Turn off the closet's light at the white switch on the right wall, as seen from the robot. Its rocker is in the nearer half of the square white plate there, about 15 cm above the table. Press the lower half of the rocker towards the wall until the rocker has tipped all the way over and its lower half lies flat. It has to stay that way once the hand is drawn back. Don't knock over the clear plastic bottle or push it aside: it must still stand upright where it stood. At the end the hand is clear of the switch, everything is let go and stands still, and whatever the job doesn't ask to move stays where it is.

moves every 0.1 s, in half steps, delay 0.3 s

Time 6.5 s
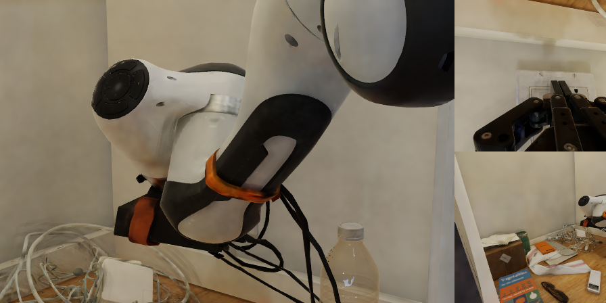C512 R493579503527560575407498536008e537503361

R483408409496506494540
R499438426496506496540
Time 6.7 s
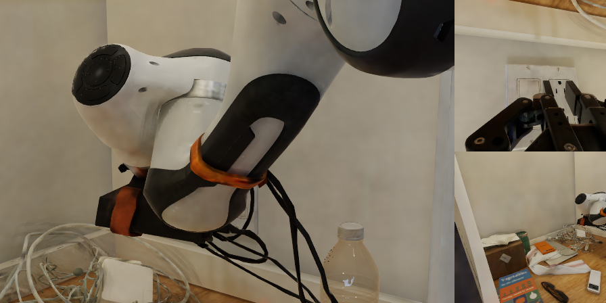C512 R489576500526560576406497535021e536500360

R514468445496506496540
R524490461496506496533
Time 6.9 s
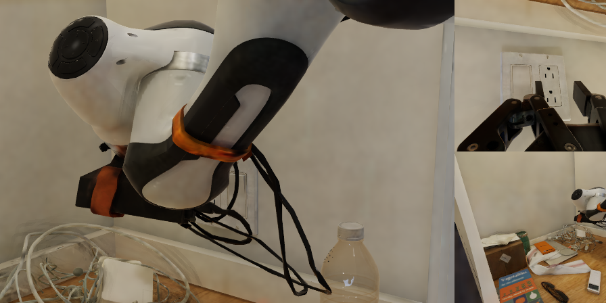C512 R484567495526559576406497534043e534492356

R528502471496506496524
R523502476496504496516
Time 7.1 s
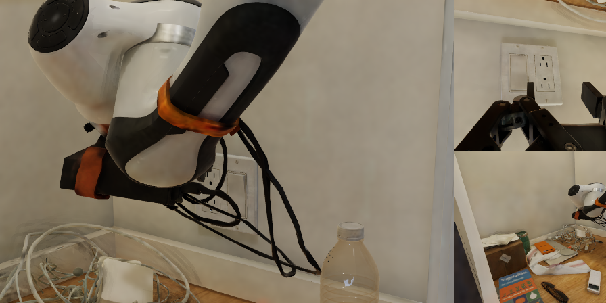C512 R481561491526559576406497534060e533487353

R520498478497504496507
R516494481
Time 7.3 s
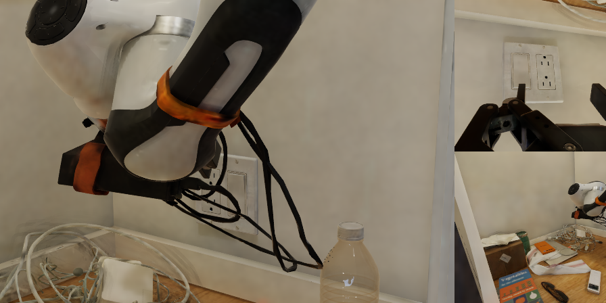C512 R482561490526560576406498535073e534485352

R512494484
R505496489
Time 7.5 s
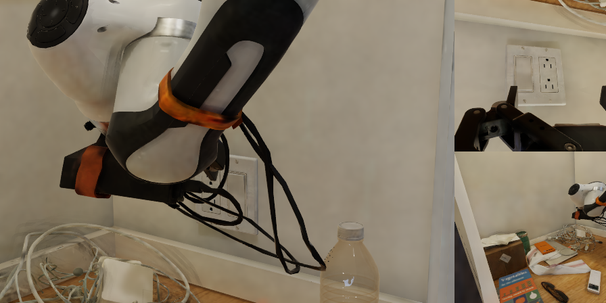C512 R482562489527560575406498535089e534485352

R503498495
hold
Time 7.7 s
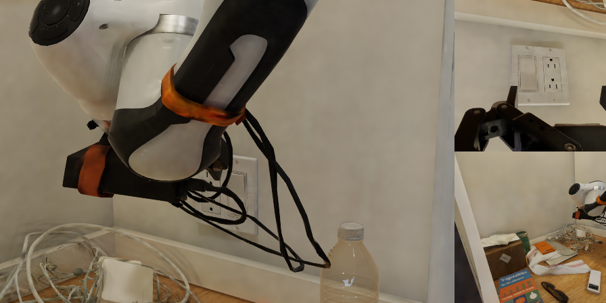C512 R484561488528560575407499536089e534483351

R500502504
R500502504
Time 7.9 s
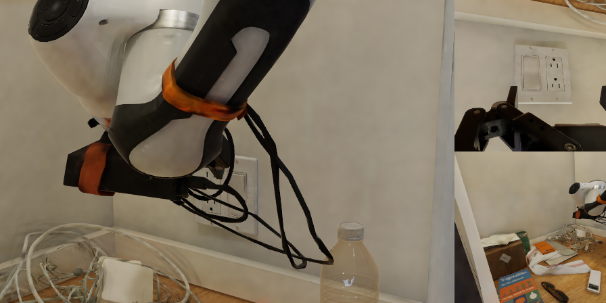C512 R485560486529561574407499536089e534482351

R497502505
R496502504
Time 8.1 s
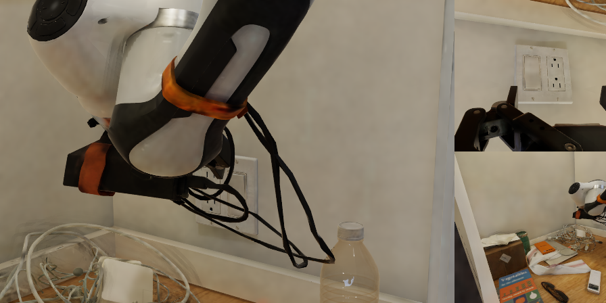C512 R485560486529561574407500537089e534481350

R496502504
R496502504
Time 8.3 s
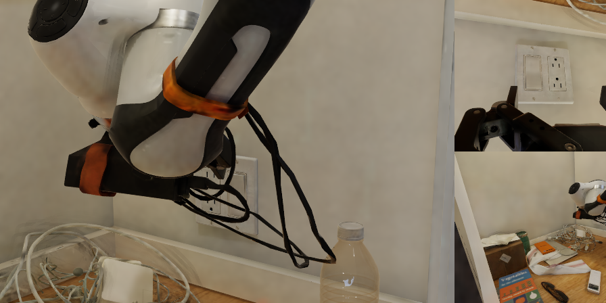C512 R485560486529561574407500537089e534481350

R496502504
R496502504
R496502504
R496502504
R497502505
R497502505
R497502505
R497500505
R498500504
hold
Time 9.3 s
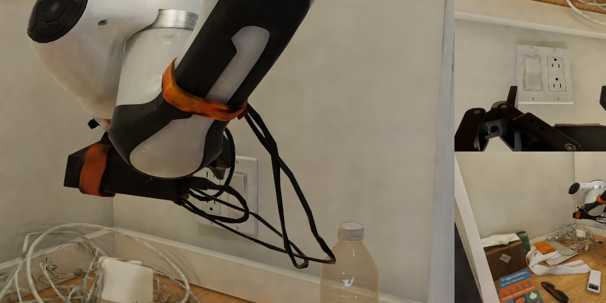C512 R485561486529560574407500537089e534481350

hold
hold
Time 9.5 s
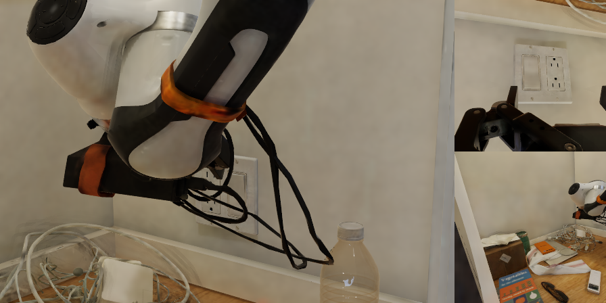C512 R485561487529560574407500537089e534482350

done
